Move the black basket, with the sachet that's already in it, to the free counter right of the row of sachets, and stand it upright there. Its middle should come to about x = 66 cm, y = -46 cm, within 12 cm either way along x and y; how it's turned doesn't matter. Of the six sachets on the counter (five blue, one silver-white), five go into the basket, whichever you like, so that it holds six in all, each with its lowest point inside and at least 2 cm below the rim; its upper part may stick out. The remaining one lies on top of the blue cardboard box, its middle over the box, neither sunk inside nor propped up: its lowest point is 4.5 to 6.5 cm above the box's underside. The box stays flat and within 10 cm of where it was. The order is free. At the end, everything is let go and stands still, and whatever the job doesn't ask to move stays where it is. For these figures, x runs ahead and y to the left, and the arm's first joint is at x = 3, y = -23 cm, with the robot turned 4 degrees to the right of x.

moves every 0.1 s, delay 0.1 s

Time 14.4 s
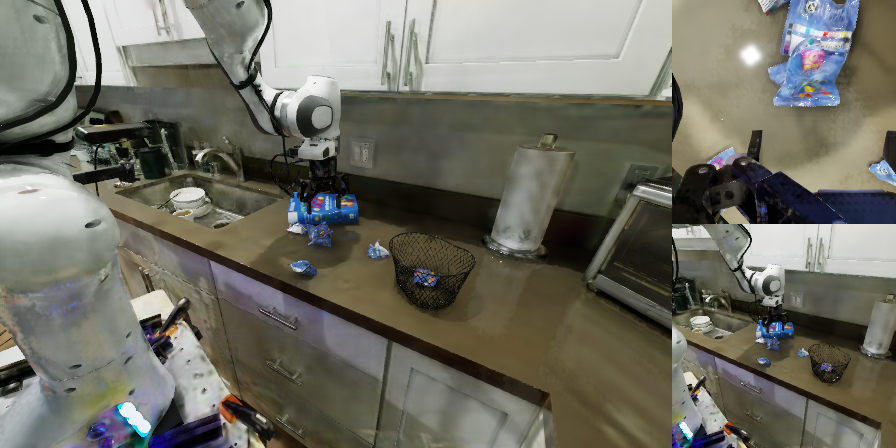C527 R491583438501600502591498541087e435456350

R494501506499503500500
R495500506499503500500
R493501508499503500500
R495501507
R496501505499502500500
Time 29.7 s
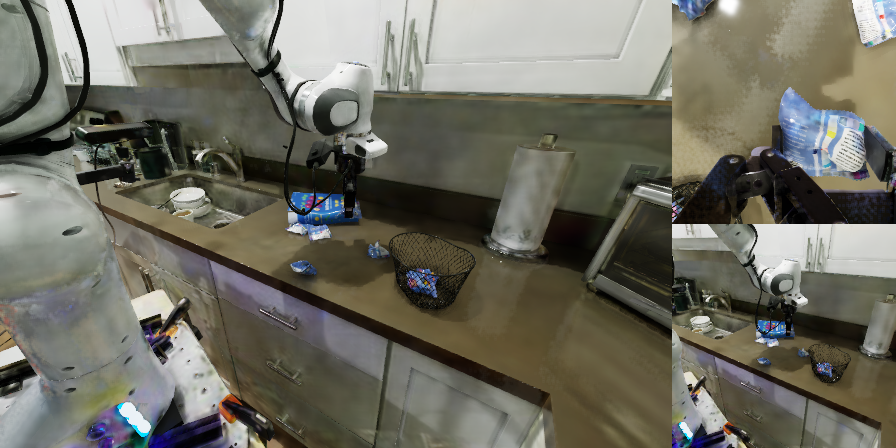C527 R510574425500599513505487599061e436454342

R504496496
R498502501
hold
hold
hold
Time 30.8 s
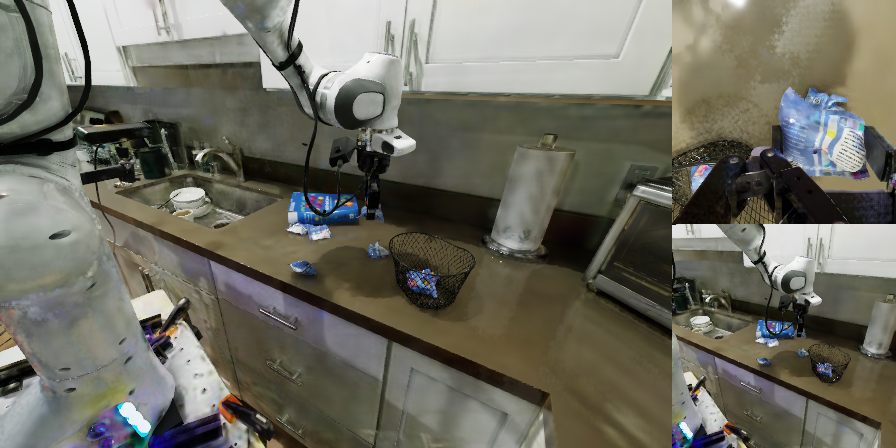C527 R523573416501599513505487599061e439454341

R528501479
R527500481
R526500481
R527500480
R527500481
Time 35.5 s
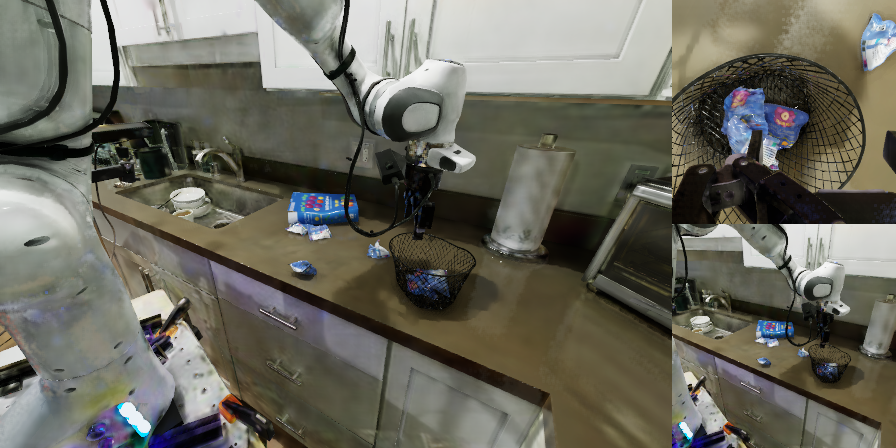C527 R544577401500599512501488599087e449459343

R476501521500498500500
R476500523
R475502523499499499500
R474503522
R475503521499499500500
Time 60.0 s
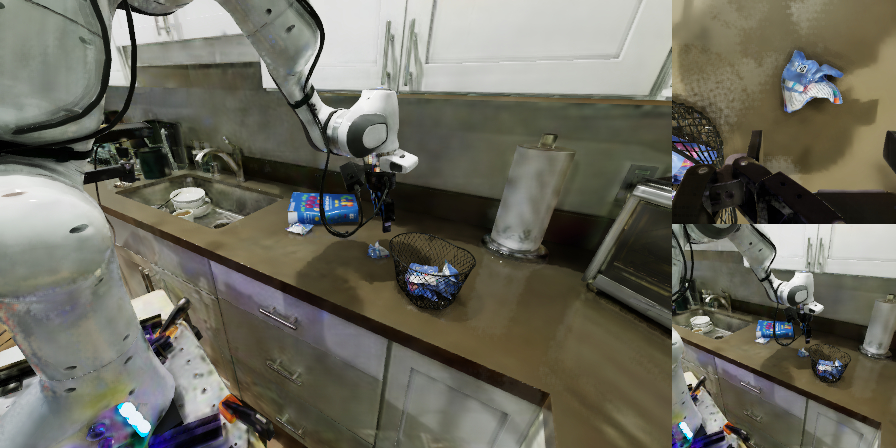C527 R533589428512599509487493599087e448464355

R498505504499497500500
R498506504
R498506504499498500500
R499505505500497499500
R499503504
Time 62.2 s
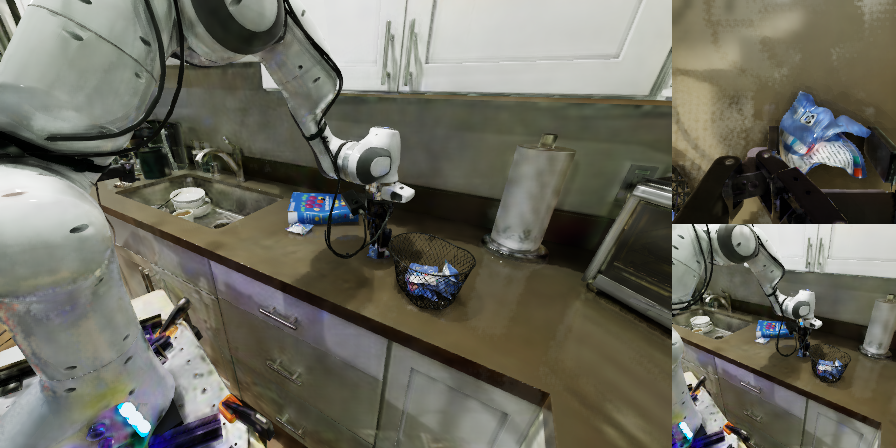C527 R530611428501600495482505598061e456477367

R499500501500500500460
R500486499500500500460
R501472498500500500460
R503455492504506498490
R506450487507512496490
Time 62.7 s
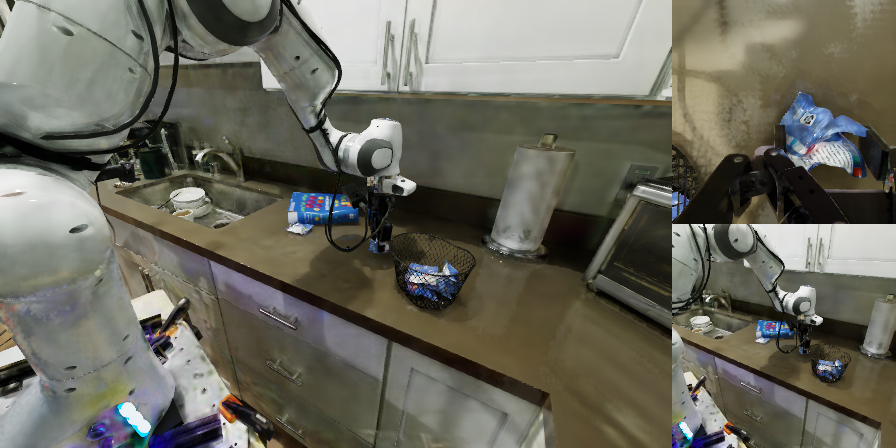C527 R531603428501600497484504599057e455474364

R505462485507511496490
R503474489505509497490
R504480493505508497490
R505478492506508497490
R506464486506512498490
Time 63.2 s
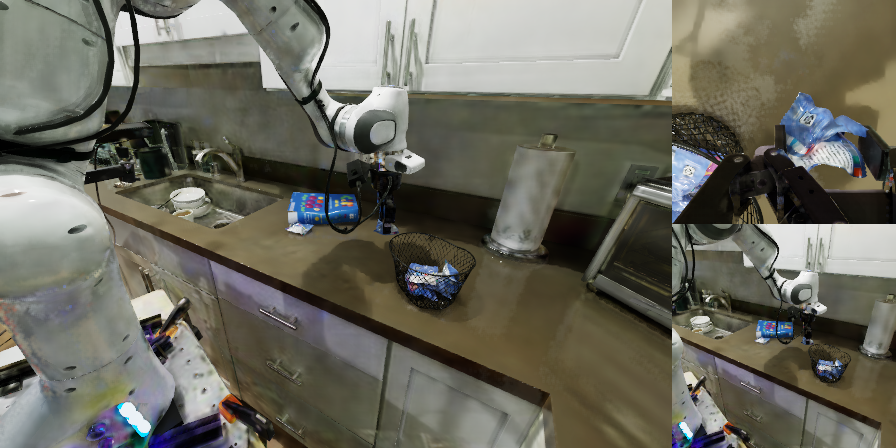C527 R534586423508599507501493600057e448463354

R508455482505515499490
R505470488502509499490
R499491496
R499507502
R501504501
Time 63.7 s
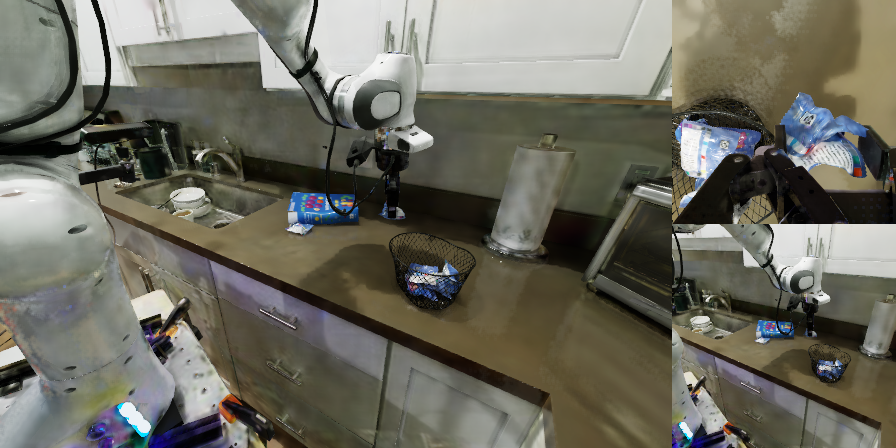C527 R536574419511599511516488598057e443457346

R501498499
R500498499
hold
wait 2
R506500489499507502490
R512500479498513504490
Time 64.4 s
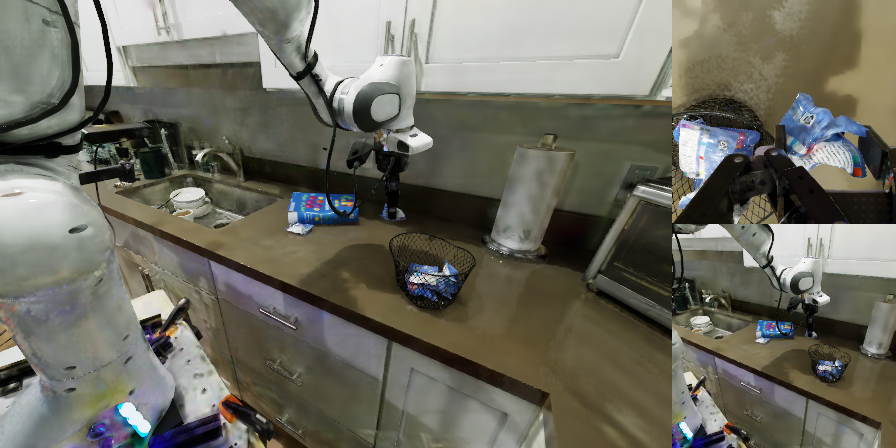C527 R537573418511599510518488598057e443458347

R517500472497516505490
R516500474497517505490
R515502475496517505490
R515501475496516505490
R514505478497516505460
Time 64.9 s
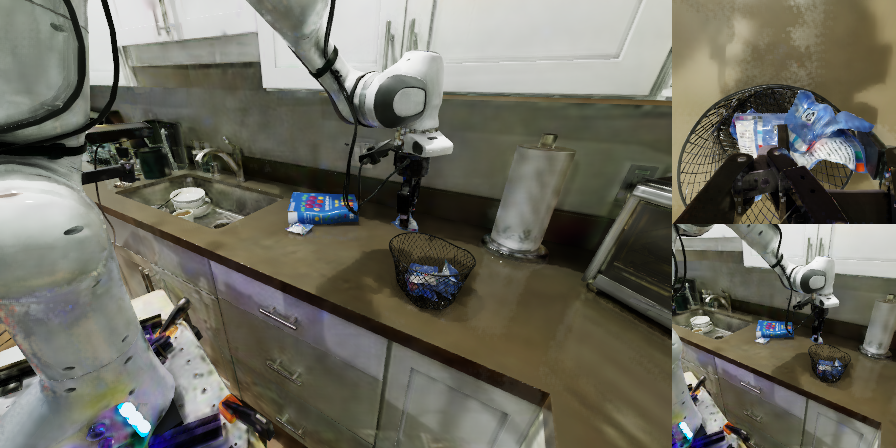C527 R545573402504600501550497587044e447460347

R512509481497517505460
R509522487498511504464
R508529491499504502470
R500500500500500500479
R500500500500500500488
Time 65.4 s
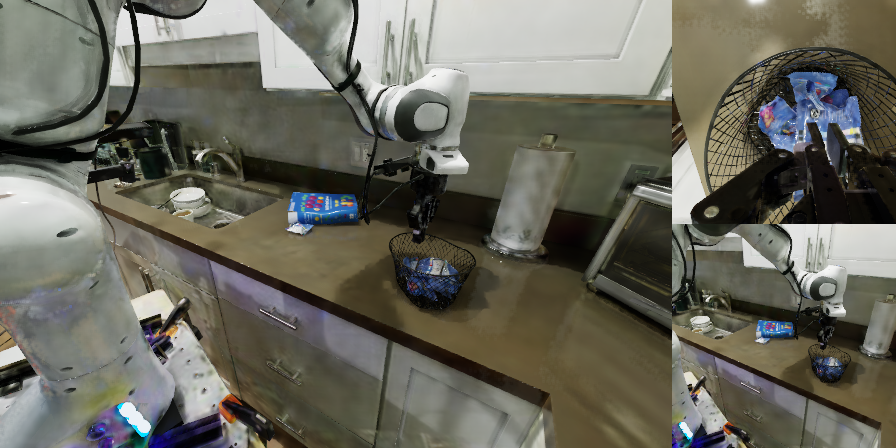C527 R549581395498600497563503578007e452464350

R497496501
R502512496
R503507501
R500497502
R499498501
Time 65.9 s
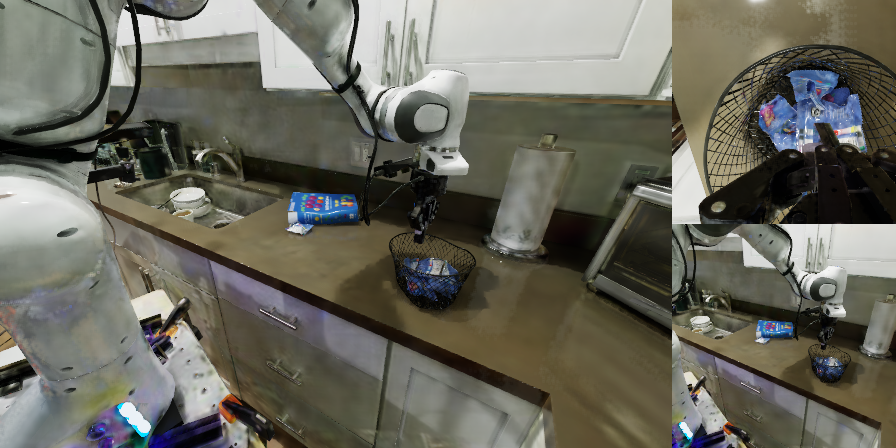C527 R549580395498600497563504577000e452464350

hold
hold
hold
hold
hold
R488499510501500500540
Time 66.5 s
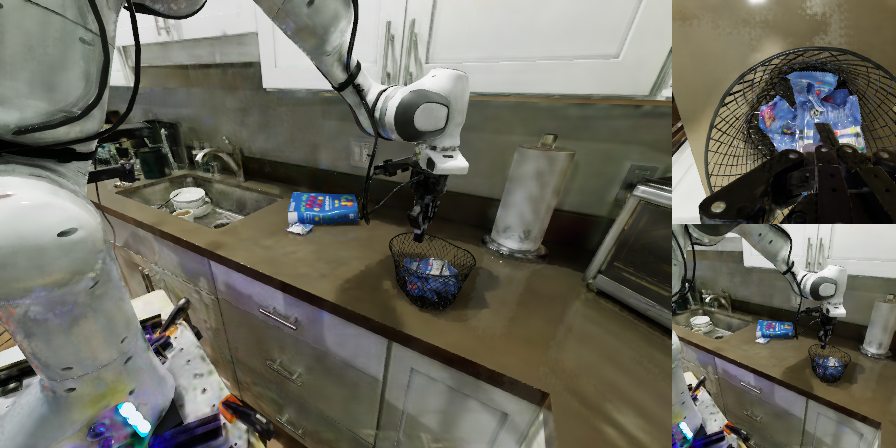C527 R549581395498600497563504577000e451463350

R477498519501500499540
R472497521501500499540
R474497518500500498540
R476498517501501499540
R473498520501500499540
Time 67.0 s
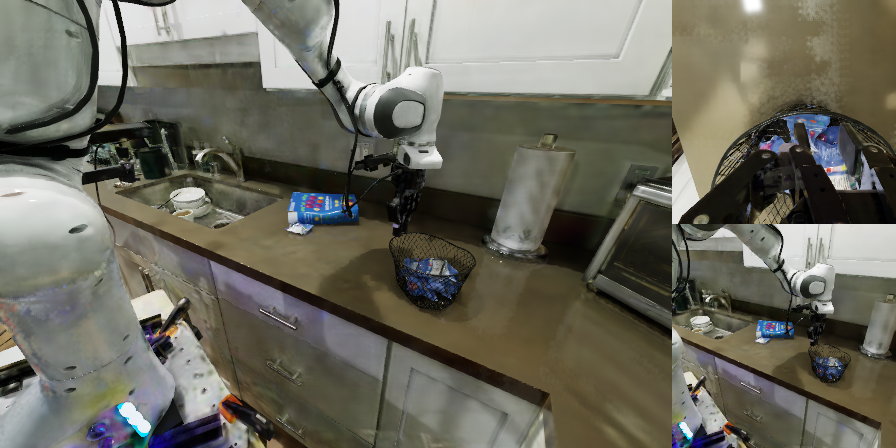C527 R538580404499600499563501578033e447461349

R471499521501500499540
R473501519501501498540
R474502519501500498532
R473503519501500498524
R473503520500501499515
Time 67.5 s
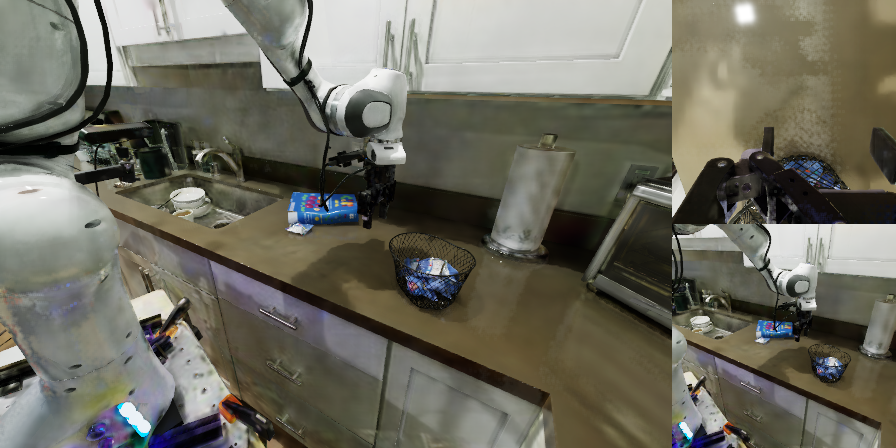C527 R524580415501600502563498578076e441458349

R474504519500500499507
R474505520501500499500
R474506519
R473506519501500498500
R473506521
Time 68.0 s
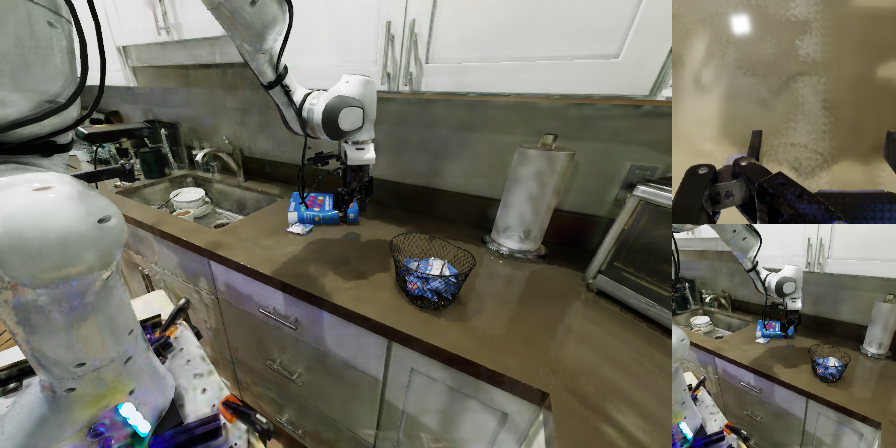C527 R510583426502600503563496578087e437457350

R474507520501501498500
R475506519
R475507519501500499500
R474507520501500499500
R475507520
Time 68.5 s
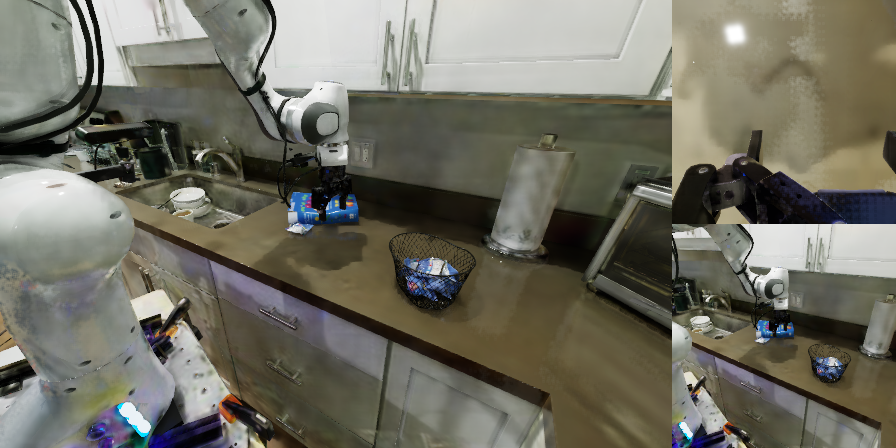C527 R495586438504600506563493577087e434458353

R474507520501500498500
R475507521
R475507521501500498500
R475507520
R476507520501501498500
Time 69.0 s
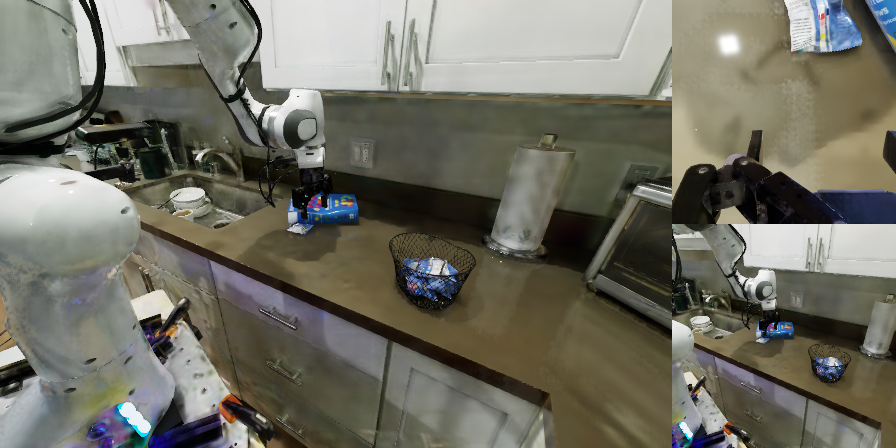C527 R483589448506600507563491577087e431459357

R477506519
R486504512
R490503509501500499500
R491502509
R487504510
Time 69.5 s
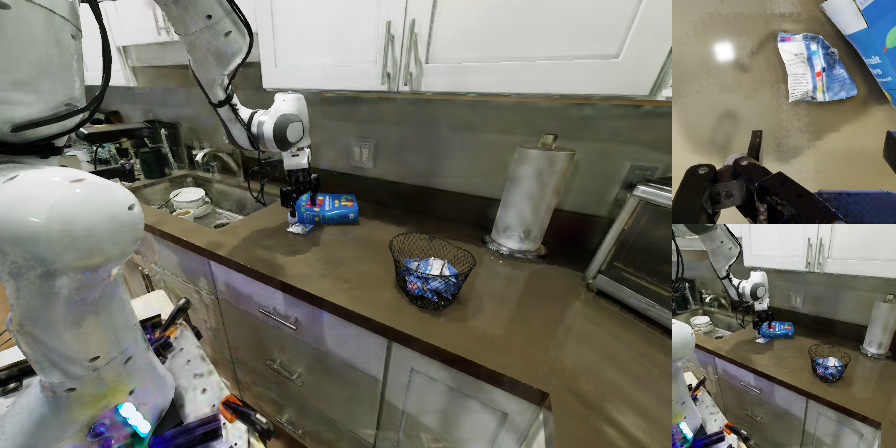C527 R474591456507599509563488577087e429460360

R490504508
R495502506
R495501505
R494501505
R495502505
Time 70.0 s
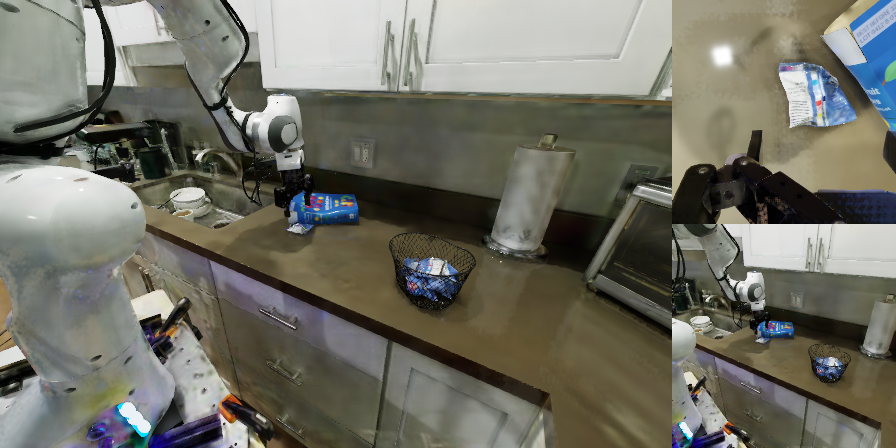C527 R469593459508599510563488577087e428461363

R495502505
R495502504500500499500
R497500502
hold
R502500499
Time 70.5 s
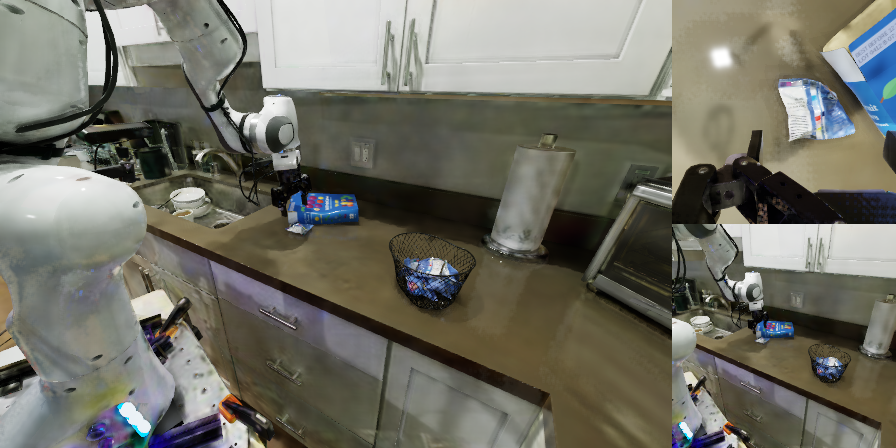C527 R467593461508599510563487577087e428462364

hold
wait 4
R501503500502494504481
R502506500504489508481
R505508500505486511485
R505508501505484511494
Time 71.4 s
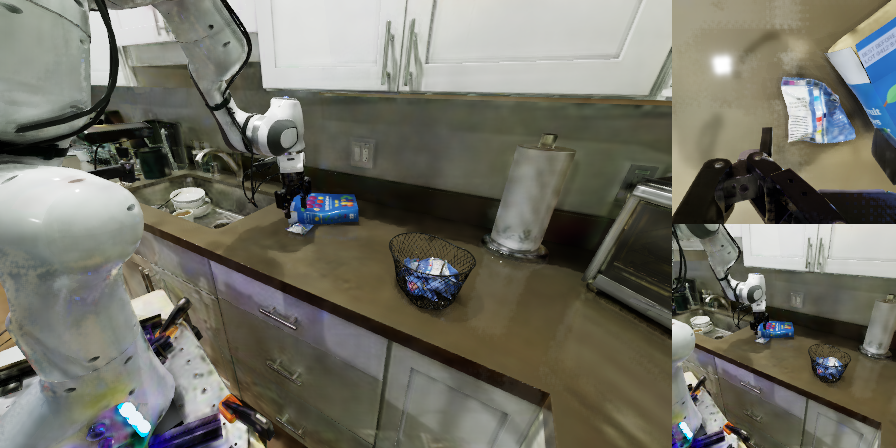C527 R468595460501599513555489583071e430462363

R500507503505484512500
R501507503505484512500
R502507502505485511500
R500508503505486511500
R497513505503492506500
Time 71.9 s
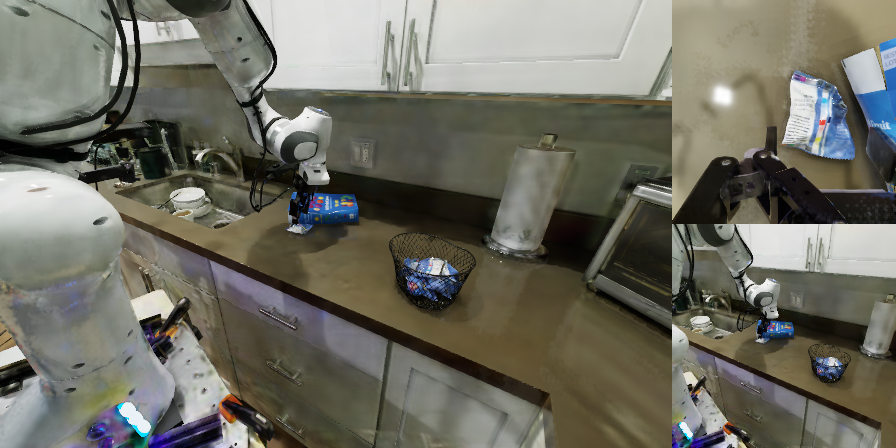C527 R469599460478596518532489594068e440466364

R496518506501498502500
R494519506
R495517505
R500512503
R500512502
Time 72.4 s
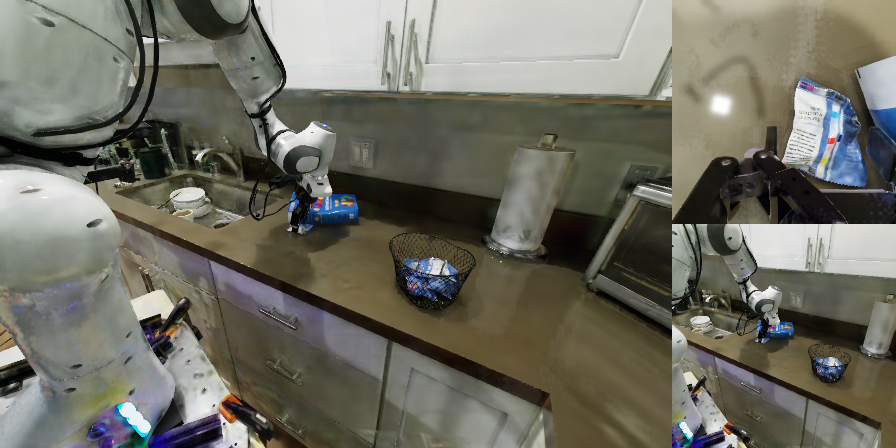C527 R468608462475595518528489595068e443471368

R499507502501500501460
R499502502501500501460
R499498502501500501460
R499500501500500501460
R499500501500500501460
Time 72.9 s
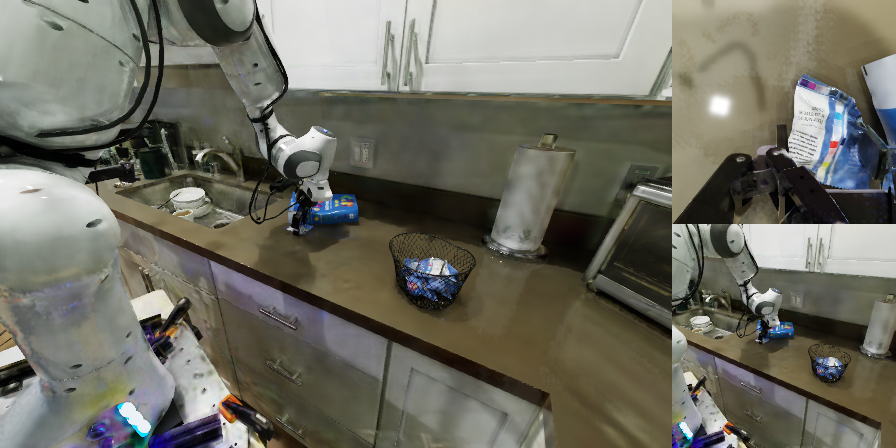C527 R468610462474595519528489595055e444472369

R500501501500500501460
R500489501500500500460
R500477501
R499466500500505500490
R499465497500511500490
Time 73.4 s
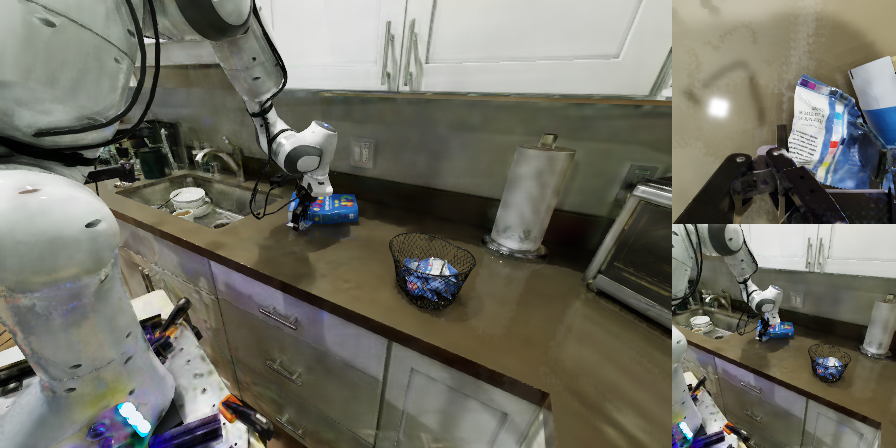C527 R468602463474594520531489594055e442469367

R500471500500515500490
R501474505500517500490
R503478513500517499490
R505481517499517499490
R503490512499510499490
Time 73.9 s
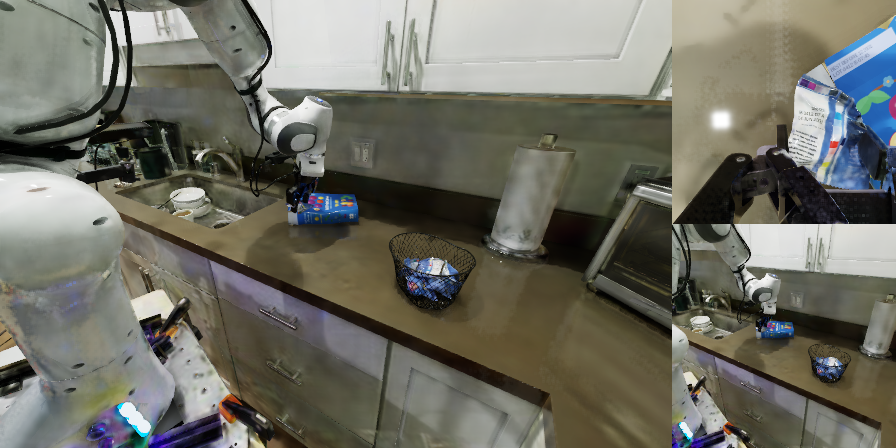C527 R469590466480594526555489583055e437463361

R502497504
R502502498
R501501499
hold
hold
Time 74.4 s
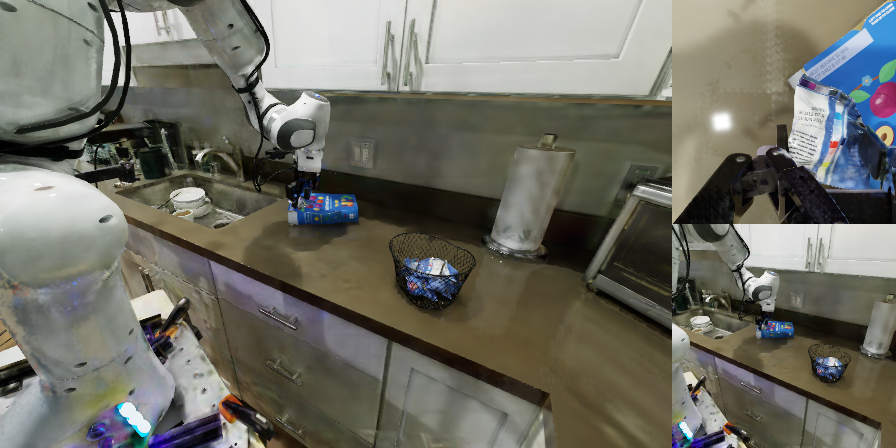C527 R470588468482595527559489580055e436464362

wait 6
R504500511502505500490
R507501523503510499490
R508502532503513498490
R507504534503514498490
R509502533503515498490
R509502529503513499490
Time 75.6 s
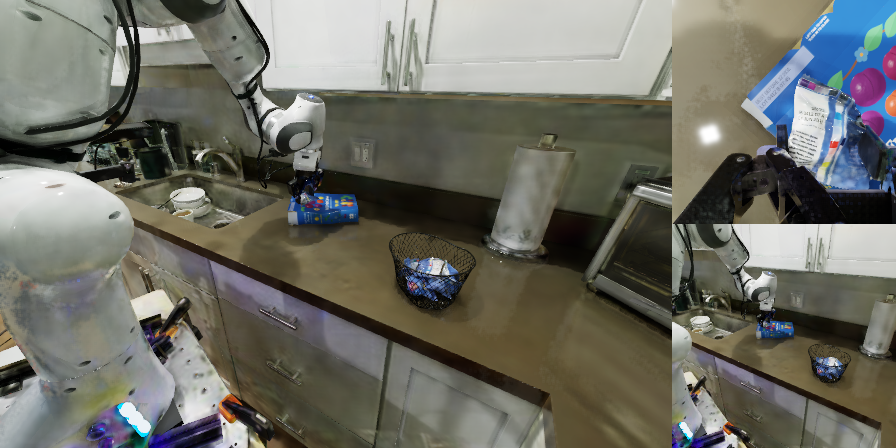C527 R473588481491593534574483565055e436467368

R507502519502508499490
R505504515502506499490
R505505513501507499490
R504506515501507499490
R503505513501505499490
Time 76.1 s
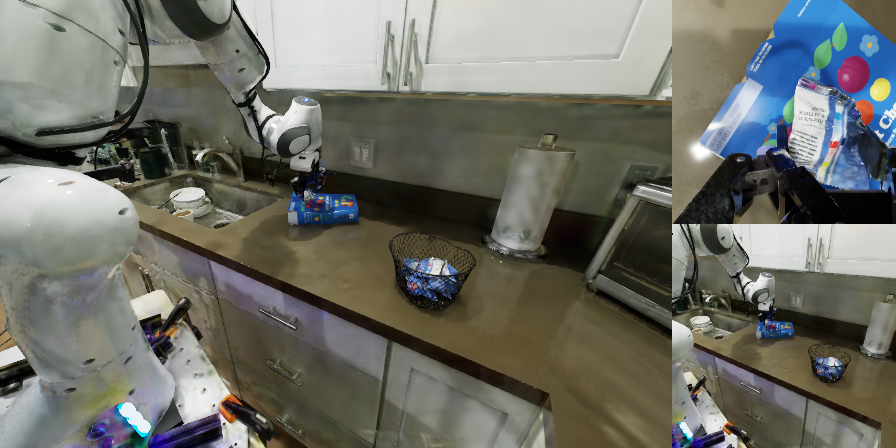C527 R476590491499592539584480551055e435472373

R504505508
R503506505
R502507505
R502507506
R502506506
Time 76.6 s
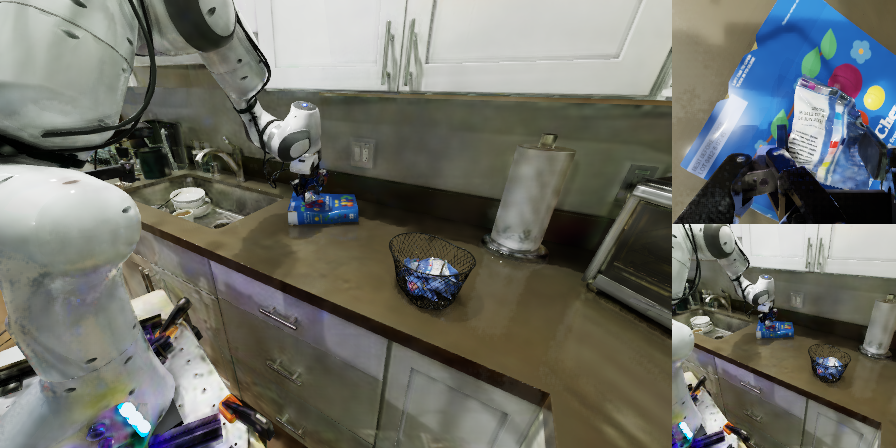C527 R477592493500592539584479549055e435475376

R501505505
R500503503500500500518
R500501501500500500518
R500501501500500500518
R501501500500500501511
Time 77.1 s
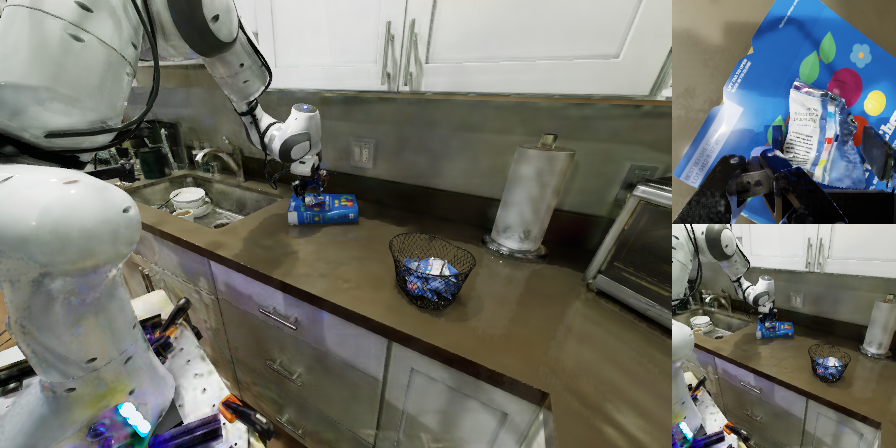C527 R477593495500592539584479549065e435476378

hold
hold
hold
R499490496
R500479491
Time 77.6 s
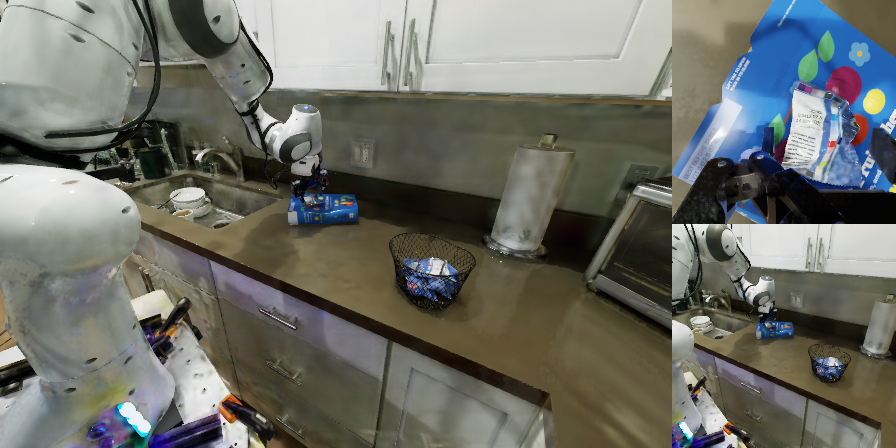C527 R477593495500592539585479549072e435474376

R496470482500500500515
R492471476500500500515
R488479473499500499512
R488484474
R487486475
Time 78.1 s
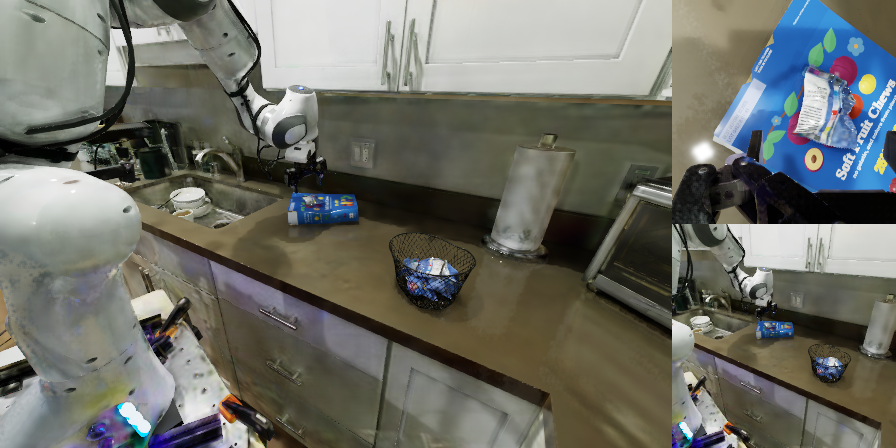C527 R474581486500592539584479549087e431466367

R487485475
R487485474
R487484475
R487485475
R487485475
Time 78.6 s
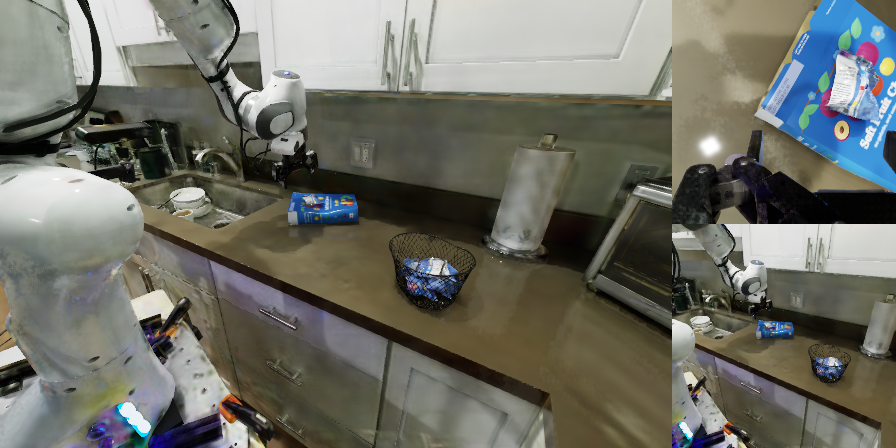C527 R466572473500592539584479549087e427457355

R493491484
R499497493
R502502500
R501502500
hold
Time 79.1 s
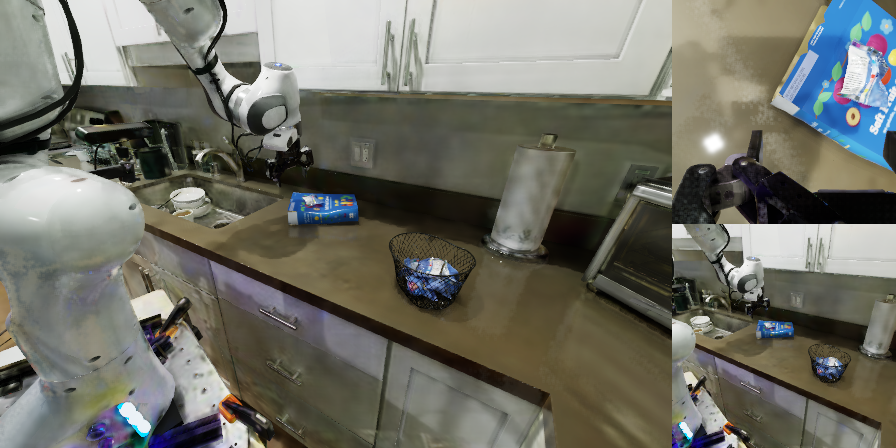C527 R464570469500592539584479549087e425454350

hold
hold
hold
hold
hold
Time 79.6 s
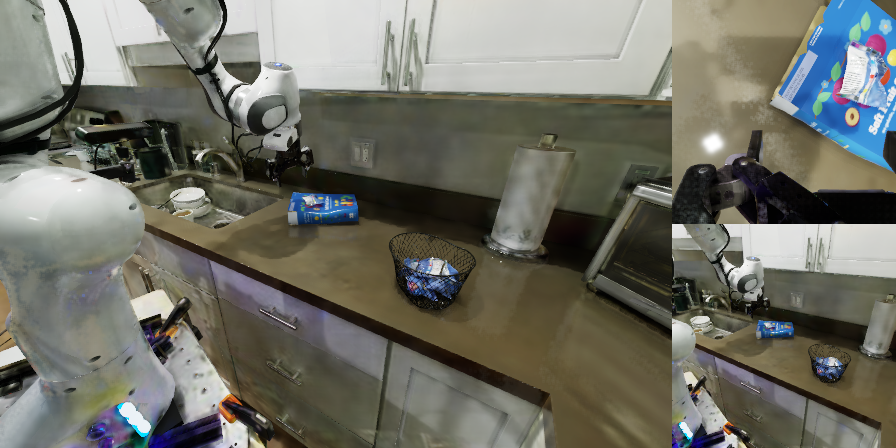C527 R465570469500592539584479549087e425454350

hold
hold
hold
hold
hold
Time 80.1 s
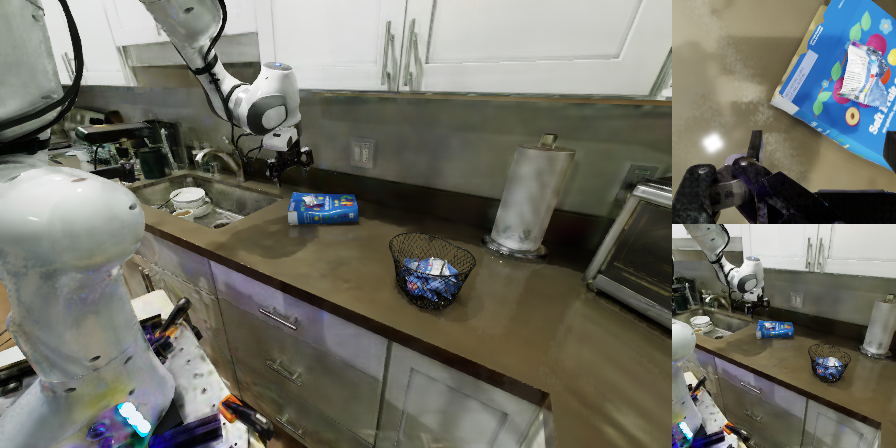C527 R465570469500592539584479549087e425454350

hold
hold
hold
hold
hold
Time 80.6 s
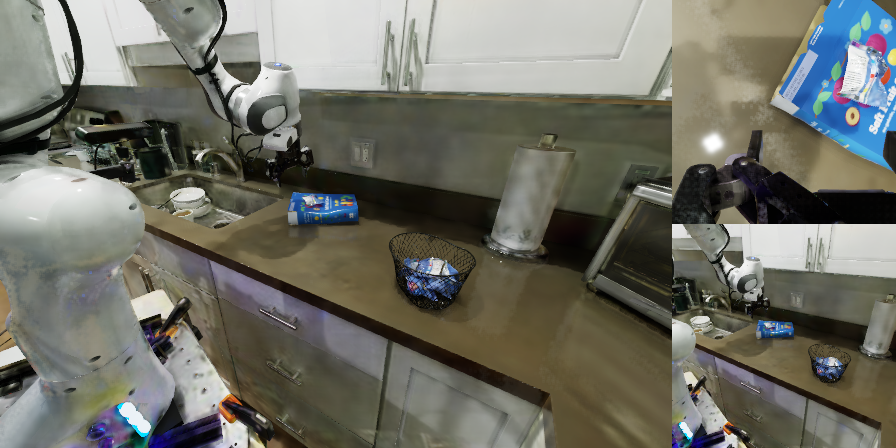C527 R465570469500592539584479549087e425454350

done
